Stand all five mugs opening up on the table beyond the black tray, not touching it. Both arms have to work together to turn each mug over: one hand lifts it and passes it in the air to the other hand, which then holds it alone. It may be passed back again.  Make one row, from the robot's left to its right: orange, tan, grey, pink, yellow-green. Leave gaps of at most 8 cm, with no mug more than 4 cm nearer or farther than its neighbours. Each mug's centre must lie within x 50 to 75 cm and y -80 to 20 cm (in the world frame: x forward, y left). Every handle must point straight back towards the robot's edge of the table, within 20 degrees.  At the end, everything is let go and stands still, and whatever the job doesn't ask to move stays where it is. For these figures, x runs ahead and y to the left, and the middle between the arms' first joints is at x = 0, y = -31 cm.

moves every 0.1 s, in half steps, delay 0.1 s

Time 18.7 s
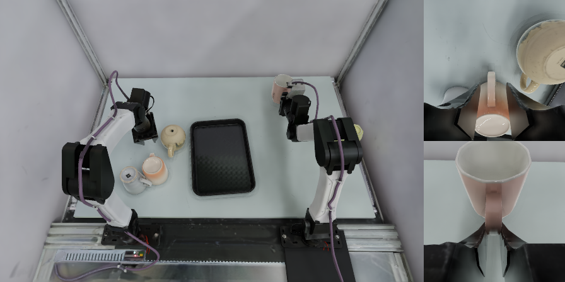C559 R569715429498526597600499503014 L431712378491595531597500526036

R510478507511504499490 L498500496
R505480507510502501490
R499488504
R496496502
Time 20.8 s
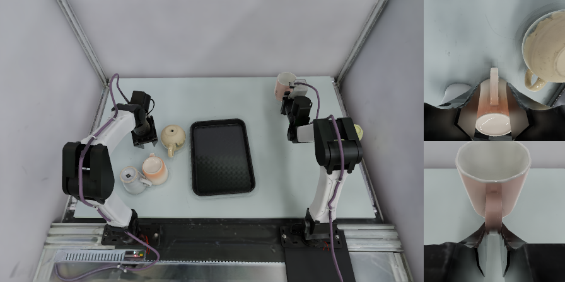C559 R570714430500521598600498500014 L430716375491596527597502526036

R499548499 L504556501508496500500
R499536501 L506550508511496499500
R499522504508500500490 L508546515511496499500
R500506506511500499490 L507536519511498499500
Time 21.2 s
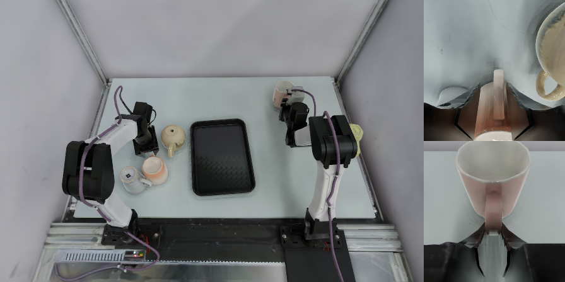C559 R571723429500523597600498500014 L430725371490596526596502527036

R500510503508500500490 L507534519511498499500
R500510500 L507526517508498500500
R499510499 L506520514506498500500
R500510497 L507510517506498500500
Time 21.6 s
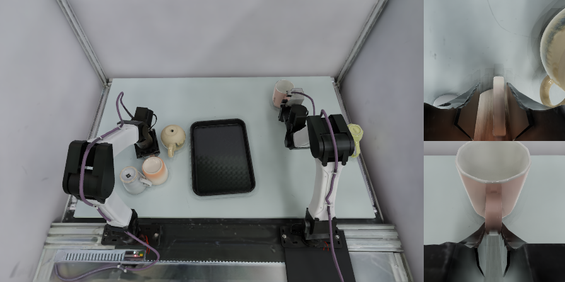C559 R570724430500520598600499500014 L430729371491595528596501527036

R500508497 L505508515
R501508496 L505508512
R500508497 L505508510
R501508496 L506508508
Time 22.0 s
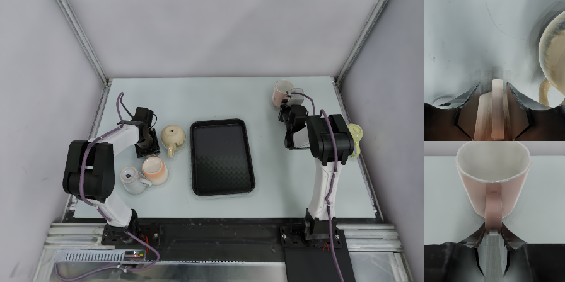C559 R570724430500519598600499500014 L430729372491595530596501527036

R500508497 L506508508
R501508499 L505506507
R501506499 L504504504
R501506499497500500532 L503500503501500501463
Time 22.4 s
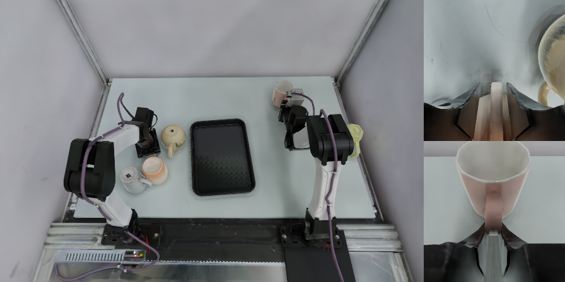C559 R570724430500518598600499500014 L431730373491595530596500528036

R500506497496500499532 L503498503501502501463
R500508497496500499529 L503500500501502501477
R500516494493500499500 L500500497499502501486
R503518494491500498500 L500500497499502501486
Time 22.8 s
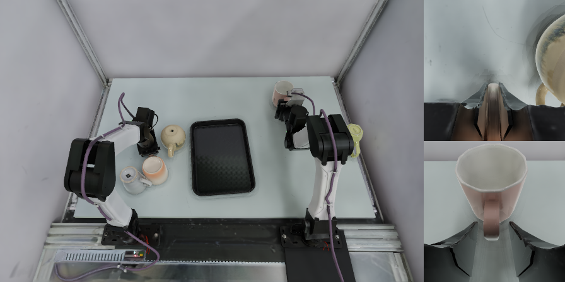C559 R570722430500516599600499500045 L431730373491595531596500528014

R501518496491500498500 L500500497499502501486
R501518496493500499500
R501512493493500499500 L501494499
R501506493 L503490500
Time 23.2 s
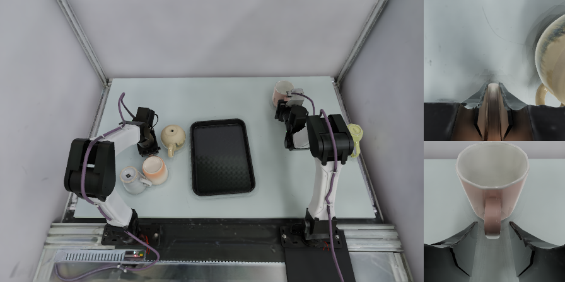C559 R570723430500518598600499500045 L431730373491595531596500528014

R501492484 L506472503
R500476476 L510454504500500497490
R501454463 L525424509505500491490
R501424457 L533398514512498487490
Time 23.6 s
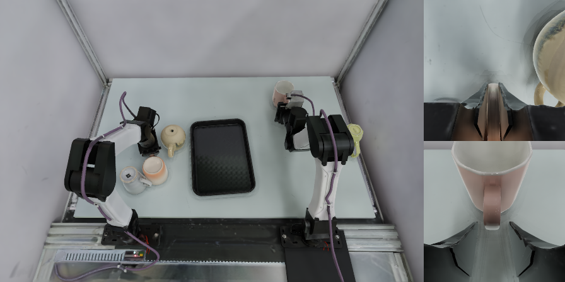C559 R571726426500523597600498501045 L432728373490595530596502527014

R501412457503498503513 L561368522529494467490
R501420457499498507513 L585342531547492448490
R496462459482494516509 L614324541561494426490
R491502457467492524500 L636312550570498410490
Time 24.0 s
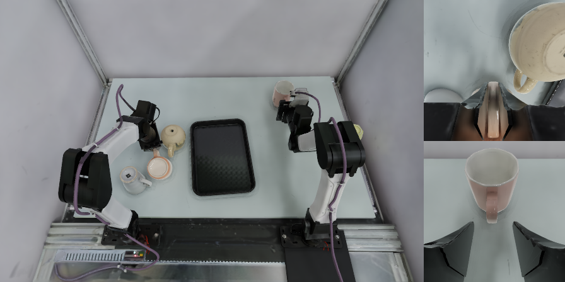C559 R571713421499521598600499501057 L440712375501590544595485528014

R481534456448488540500 L651310563574506400490
R472550456436486550500 L657304574574512397490
R451534461431486559500 L659296584571520397490
R434512465433486566500 L662268598577526397490
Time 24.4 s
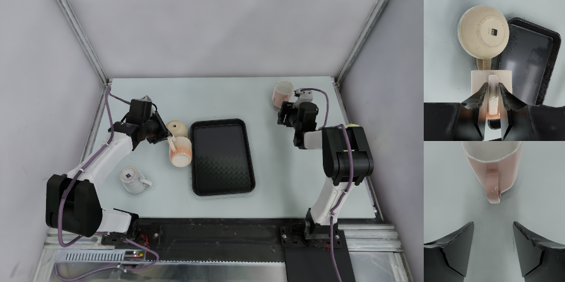C559 R569720415490545589599517503057 L457696381530571564582447520014

R416490459430488569500 L660258601578532401490
R405482450426488570500 L655258597574536405490
R398468443422492572500 L654266595572540411490
R392460438416492572500 L650262587573544413490
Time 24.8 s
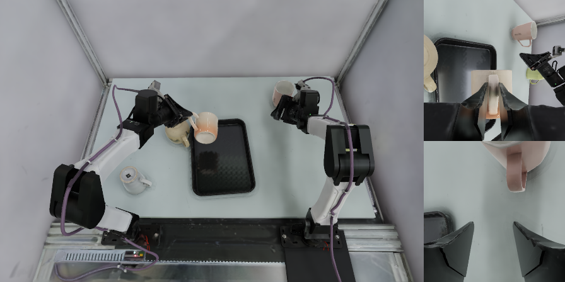C559 R559715412470562572590544498057 L477681395556541572559419500014

R389454427409496571500 L631274570571542421490
R382450418402496570500 L611288547567540429490
R380432406399498568500 L576312520559532443490
R384414401396500568500 L551328503551526455490
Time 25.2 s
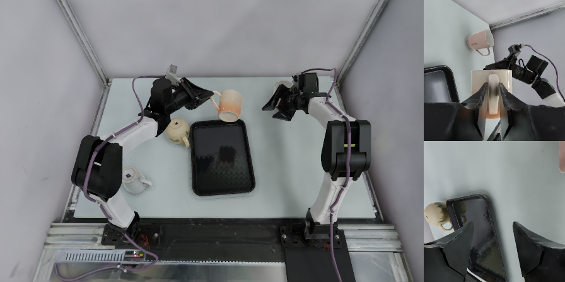C559 R545705408449572548573565480057 L495671407572514568536409481014

R397392396394504566500 L526344492545520465490
R407376394391508564500 L514354488540516471490
R421364394388512561500 L508366488537512474490
R429354393387514560500 L505376488534512477490
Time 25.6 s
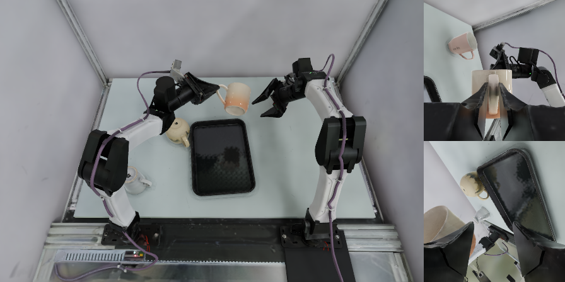C559 R533688399431569522554569451057 L498666407575505566529408474014

R444366404395514554500 L505382488533510478490
R454372413403514550500 L505388488530510481490
R457390431426510546500 L506404487526510483490
R463412448444506538500 L506420484521510486490
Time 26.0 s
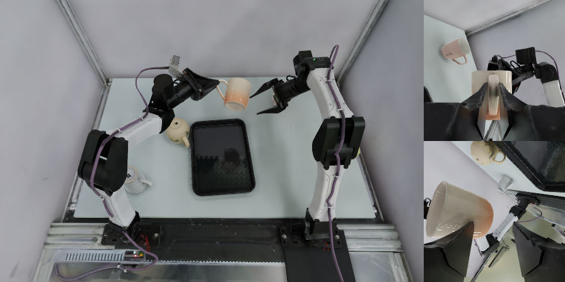C559 R530674392423564505540555427057 L498660408575498566525408469014

R468438463459502530500 L505444483517508491490
R472456475470500524500 L503464484511506494490
R475466483478500521500 L504476487507504495490
R477470487483500519500 L502484489
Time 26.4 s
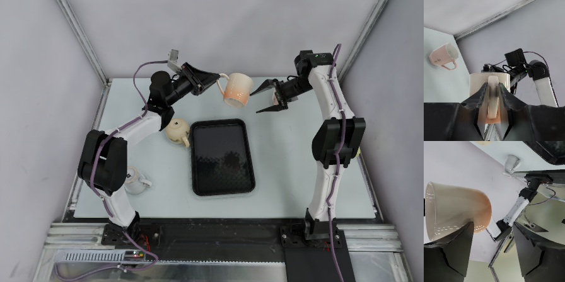C559 R528668388419559499535546419057 L498654408577491564520410462014

R477472490484500518500 L502488491
R477474490485500516500 L502490491
R477476493488500516500 L501494493
R480480495492498515500 L503498494
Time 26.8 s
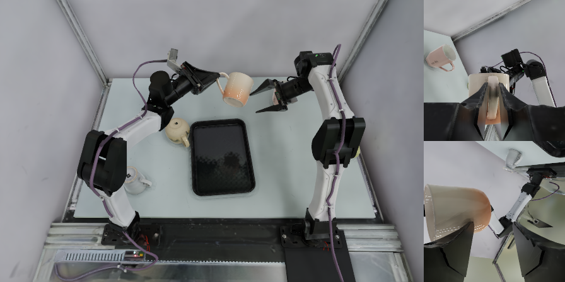C559 R528667387418557497533543416057 L498652407577488563519410460014

R481484497495498512500 L504502496
R483486498498498509500 L504506496
R486488498500498508500 L506508497
R486486498500498508500 L506508497
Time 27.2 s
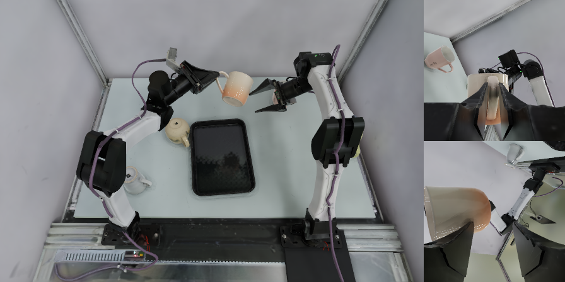C559 R527666387416555496532542415057 L498651407577487563518411459014

R486488498500498508500 L506510497
R487488499500498508500 L506510497
R487488499502498507500 L506512497
R487488499502498507500 L507512498496504504490
R487488499502498507500 L508514500495504506490
R487488499502498507500 L516518506494510513490
R487488499502498507500 L521524513491516522490
R490490499500498506500 L526538518486528530490
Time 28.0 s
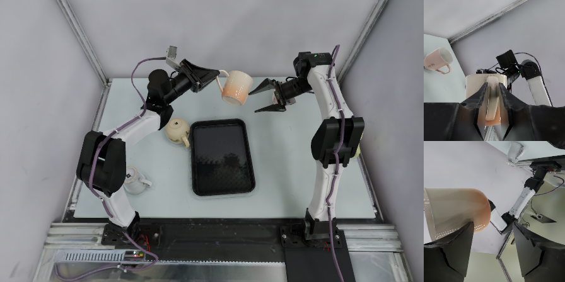C559 R526665386415553495531542415057 L498646407578486561518412456014

R494494500 L528566525481534539490
R502498504 L524600530471538544490
R507502504 L516624530463540550490
R509502502 L505630518460544547490
